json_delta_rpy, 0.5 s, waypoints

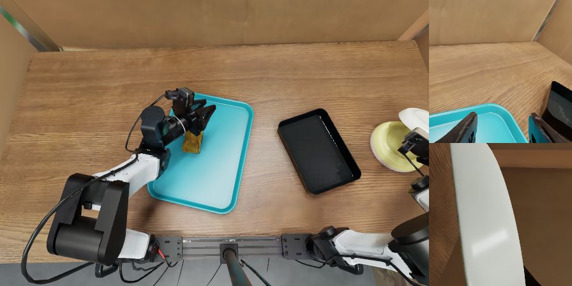R 297 -588 175, 87 -44 -23, 20 -11 97, 14. L 400 64 171, 65 -74 -17, -66 -66 37, 40. Camera 66 36 788, 33 1 -94, -2 -100 -2

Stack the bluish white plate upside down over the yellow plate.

{"right": {"position": {"x": -4.6, "y": 2.7, "z": -9.2}, "rotation": {"roll": 0.7, "pitch": 0.6, "yaw": -0.6}, "grip": 0.00}, "left": {"position": {"x": -1.3, "y": 4.4, "z": 1.8}, "rotation": {"roll": 0.7, "pitch": -1.2, "yaw": 0.4}, "grip": 0.43}}
